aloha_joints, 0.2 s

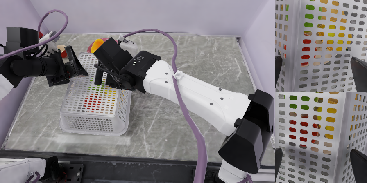R joints 54 110 101 -41 14 53, 304 95 188, 57 36 -74, 6 -92 -40, 86. L joints -3 75 68 -45 15 -21, 319 235 201, 59 -28 -76, 9 -91 41, 86. Camera -12 -25 680, 49 5 -87, 4 -100 -3
[-0.051, 1.302, 1.188, -0.783, 0.254, -0.364, 1.00, 0.942, 1.917, 1.760, -0.721, 0.250, 0.926, 1.00]

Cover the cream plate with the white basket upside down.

[-0.060, 1.276, 0.977, -0.573, 0.489, -0.367, 1.00, 0.975, 1.905, 1.618, -0.377, 0.203, 0.989, 1.00]
